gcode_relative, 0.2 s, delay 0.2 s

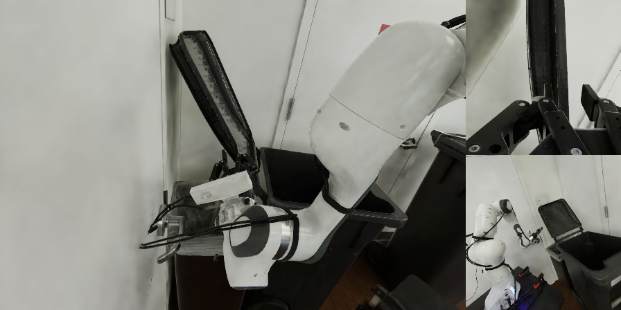R 622 145 296, 86 -36 37, -50 -71 49, 36. Camera 149 480 591, 72 -52 -46, -53 -84 12

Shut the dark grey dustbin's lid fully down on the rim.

G91 G1 X8.3 Y-0.1 Z0.0 A-0.1 B0.2 C0.0 S35.4
